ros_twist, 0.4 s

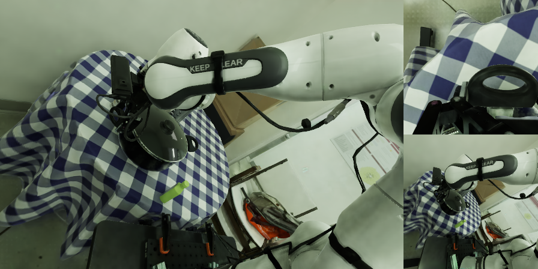R 455 304 84, 0 0 -100, 99 17 0, 81. Camera 5 494 516, 63 -63 -45, -15 -67 73

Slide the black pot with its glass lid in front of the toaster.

twist: {linear: {x: 0.000, y: -0.001, z: -0.018}, angular: {x: 0.01, y: 0.02, z: 0.01}}
gripper: {position: 0.041}
